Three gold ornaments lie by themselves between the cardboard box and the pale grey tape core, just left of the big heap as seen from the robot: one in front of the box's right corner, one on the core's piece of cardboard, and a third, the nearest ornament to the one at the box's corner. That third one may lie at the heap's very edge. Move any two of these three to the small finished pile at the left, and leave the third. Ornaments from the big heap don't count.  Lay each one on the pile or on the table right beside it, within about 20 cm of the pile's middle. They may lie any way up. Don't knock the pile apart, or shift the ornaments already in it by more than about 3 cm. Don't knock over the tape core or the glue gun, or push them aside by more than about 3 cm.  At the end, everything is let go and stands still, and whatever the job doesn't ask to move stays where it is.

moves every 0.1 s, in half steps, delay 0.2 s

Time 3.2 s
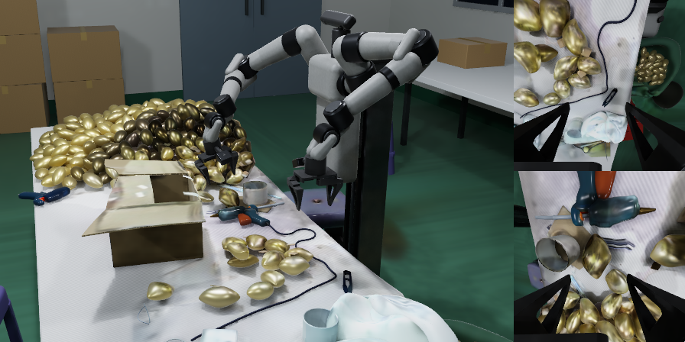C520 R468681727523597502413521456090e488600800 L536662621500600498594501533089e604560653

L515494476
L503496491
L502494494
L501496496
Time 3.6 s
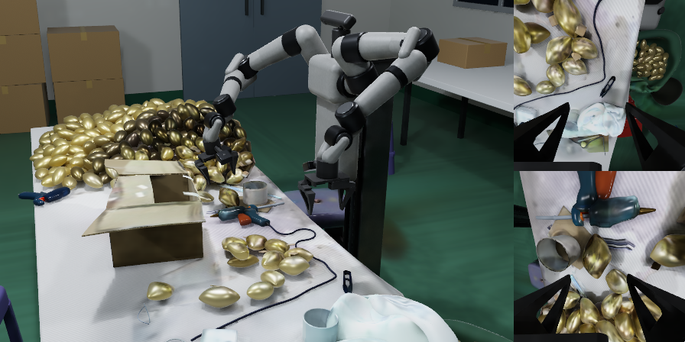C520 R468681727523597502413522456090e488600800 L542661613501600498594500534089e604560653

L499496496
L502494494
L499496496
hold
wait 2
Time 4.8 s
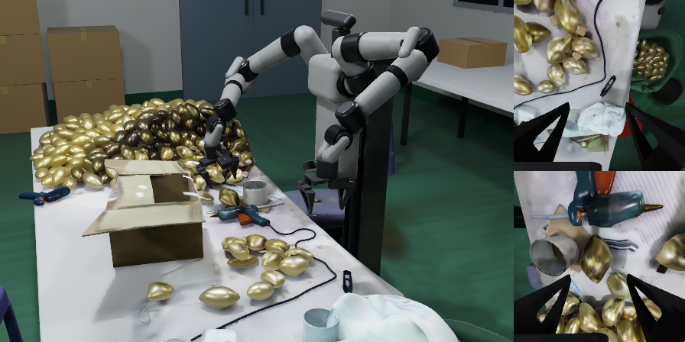C520 R469687727523597502412522457090e488604800 L542660612500600498594501534089e605559654

R510550497
R509542499
R509526499499500502494
R505512498499500502494
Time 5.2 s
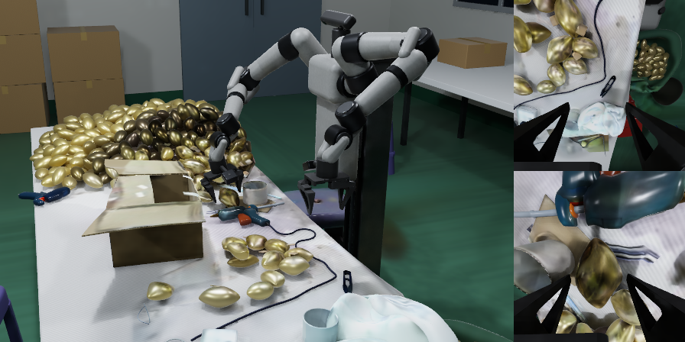C520 R472699728524597502412523458090e489611799 L542660612500600498594501534089e605559654

R501504496499500502489
R499504497499498502489
R499504497499498502489
R500504500499500502489
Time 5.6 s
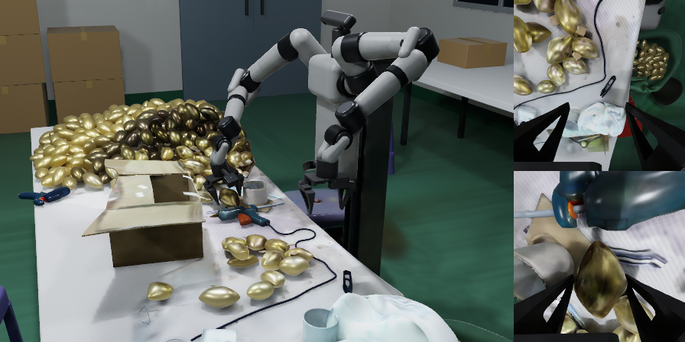C520 R473701728524597502412523458076e490612799 L542660612500600498594501534089e605559654

R500502500499500502489
R500500500500500500489
R500500500500500500489
R502500501500500500494
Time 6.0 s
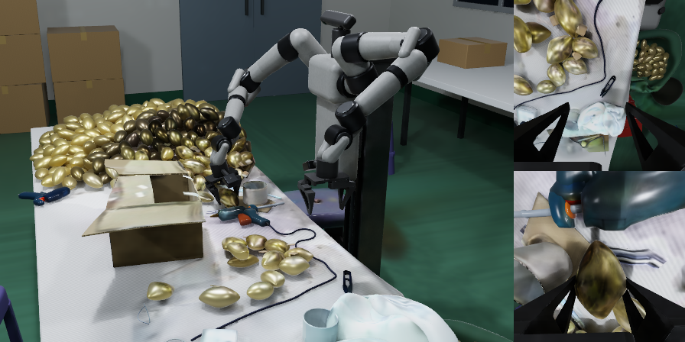C520 R473701728523597502412522458064e490612799 L542660612500600498594501534089e605559654

R502500501500500500494
R500500500500500500494
R500500500500500500505
hold
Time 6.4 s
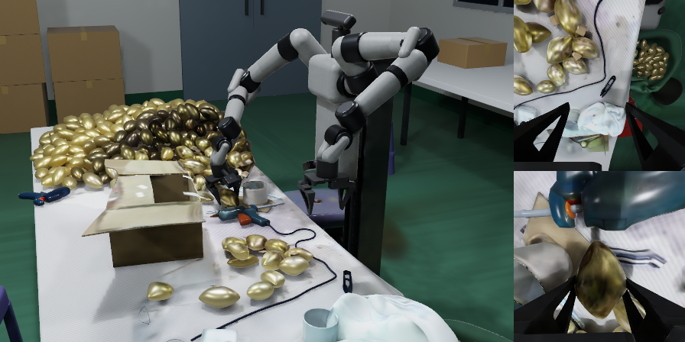C520 R473702728523597502412522458064e490612799 L542660612500600498594501534089e605559654

hold
R496482499
R492464497
R484430496
R478410501
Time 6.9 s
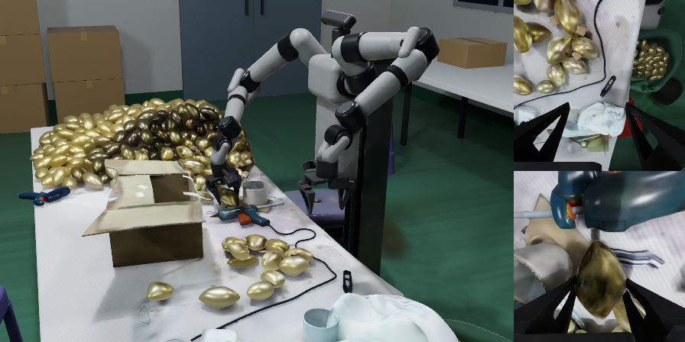C520 R473701728523597502412522457064e489612799 L542660612500600498594501534089e605559654

R479408494500500500500
R484418486500498500500
R505450474500482500500
R517472464499468504500
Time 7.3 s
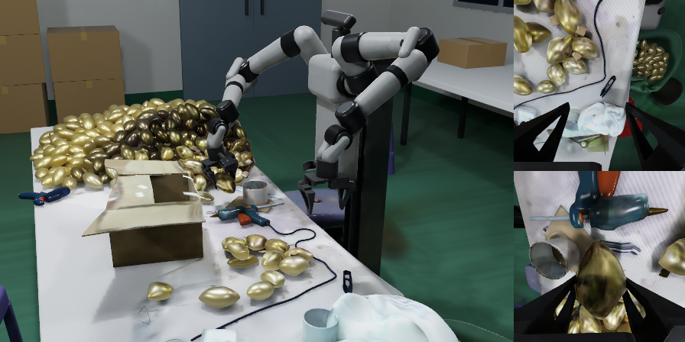C520 R470685726523597502413521456064e488603800 L542660612500600498594501534089e605559654

R541490438498448506500
R559500419499436504500
R565500407499432504500
R561498407497432508500
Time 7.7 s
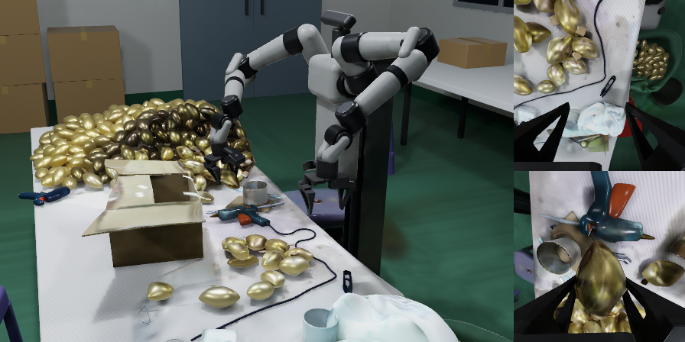C520 R474680718518598506427517434064e486599794 L542660612500600498594501534089e605559654

R561500407497430508500
R563500408498430506500
R562500410499432508500e505490408
R562502410499432508500e511488404
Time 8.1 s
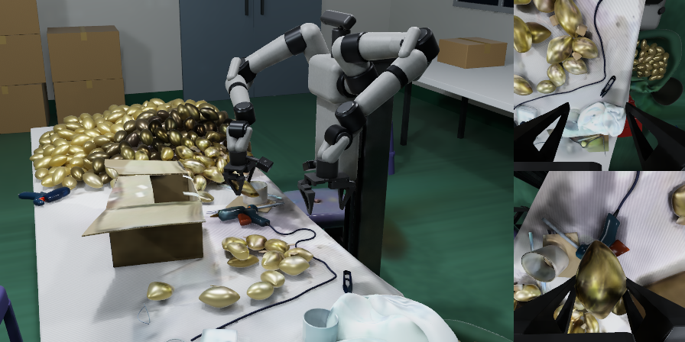C520 R487681699509599510467512407064e485600779 L542660612500600498594501534089e605559654

R562500403497430509500
R560498398495430509500
R563508408497430508500
R561516412497432508500
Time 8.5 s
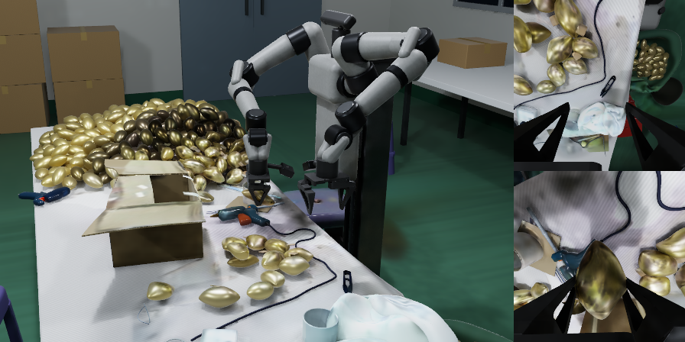C520 R499682681497599511515511402064e488600761 L542660612500600498594501534089e605559654

R556540427496452505500
R548556437497470503500e547526428
R532560463498484499500e537528450
R518552479
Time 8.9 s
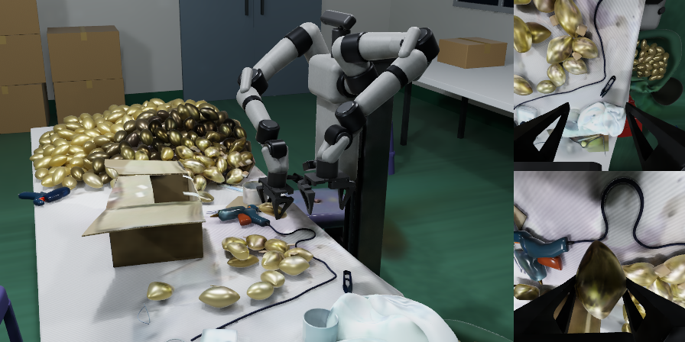C520 R509688665488599506552511415064e495603744 L542660612500600498594501534089e605559654

R510542489
R505540498
R506518496
R505504498
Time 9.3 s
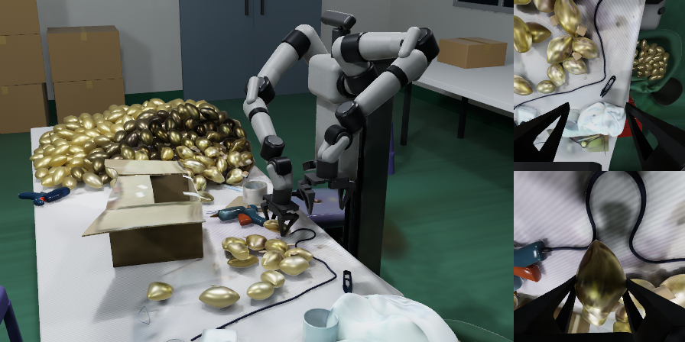C520 R511699662488599505555511417064e500608738 L542660612500600498594501534089e605559654

hold
hold
R501498498500500500518
R501498498500500500518
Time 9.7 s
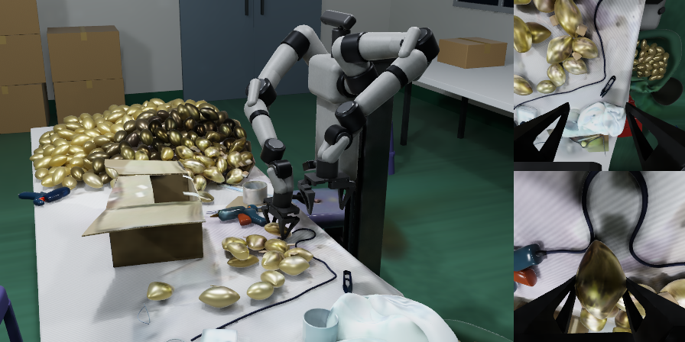C520 R512700661488599505555511417064e501610738 L542660612500600498594501534089e605559654

R503498499500500500512
hold
hold
hold
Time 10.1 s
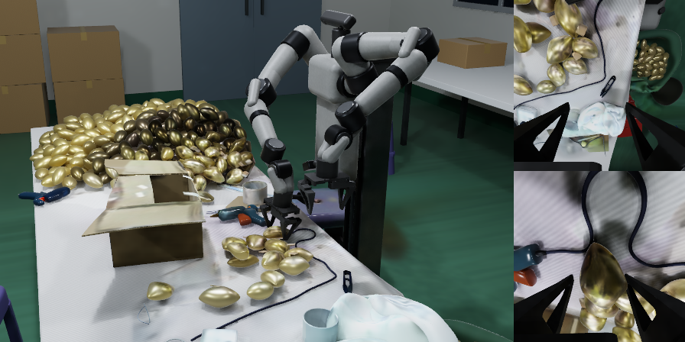C520 R512700661488599505555511417081e501609738 L542660612500600498594501534089e605559654

hold
R503482499
R503464497
R495434507
R485410512
R451428536501502504500
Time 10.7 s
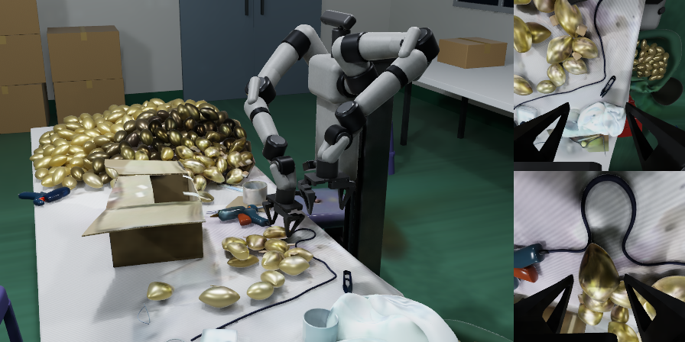C520 R514697661489599505557510418081e500608738 L542660612500600498594501534089e605559654

R428452553498500506500
R398482576496500505500
R385496584492500506500
R377502590492500506505
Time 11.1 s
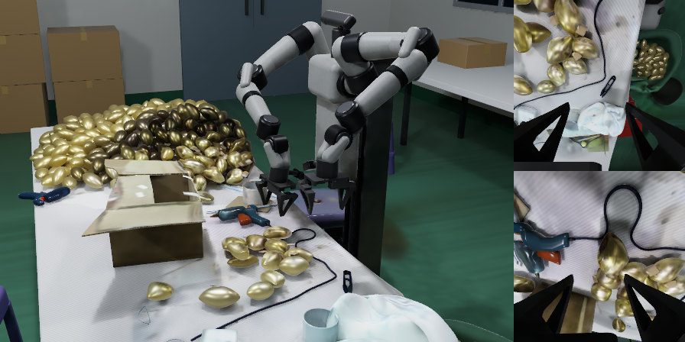C520 R507682668488599503558509419081e493598747 L542660612500600498594501534089e605559654

R378502590494500506505
R383502590492498506500
R385500589492498506500
R385500590492498506500
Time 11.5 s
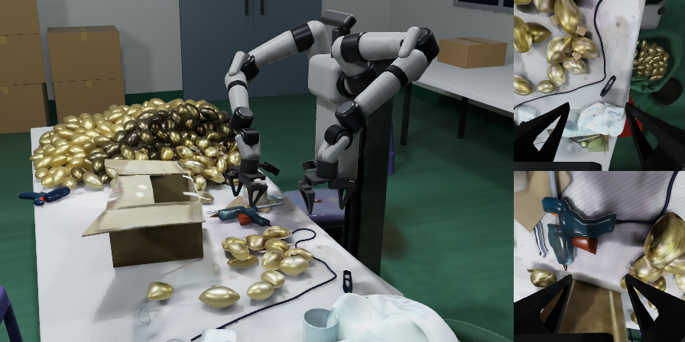C520 R484683684485599496559506420085e487592764 L542660612500600498594501534089e605559654

R385500589492498506500
R391502586494500504505
R398500578492500504505
R425496554492500504500
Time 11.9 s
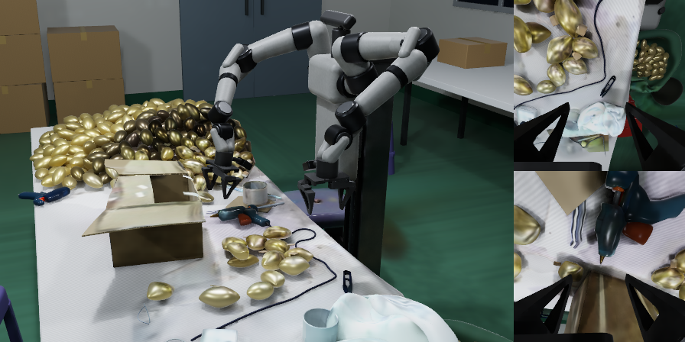C520 R465684699482598491562504422085e485588777 L542660612500600498594501534089e605559654

R450498538
R477498517
R493496502
hold
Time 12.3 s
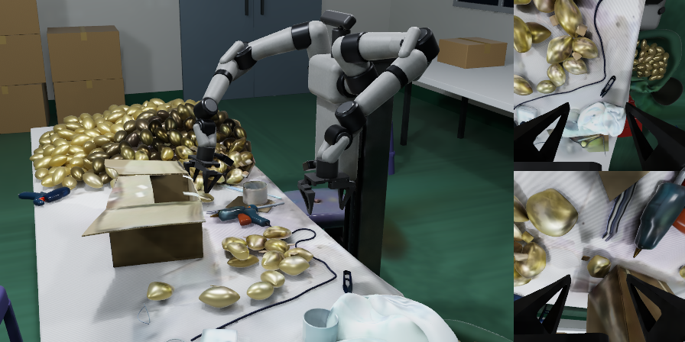C520 R449684712480597488562503421089e486587783 L542660612500600498594501534089e605559654

hold
R494516494500500500500
R491534488501500503500
R487560483503500503500
R485576476506500502500
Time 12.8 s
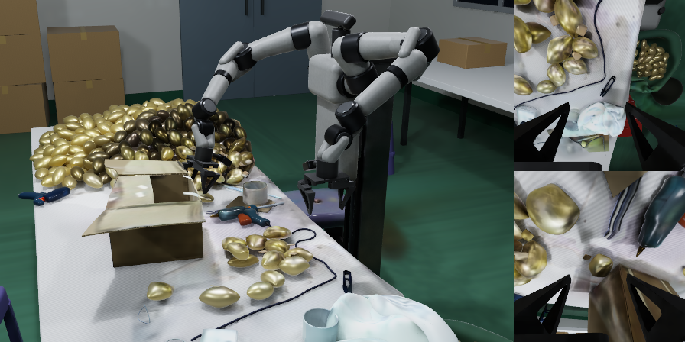C520 R447685712479597488561504421089e485589782 L542660612500600498594501534089e605559654

R478570471
R481556470
R483540475
R485532482
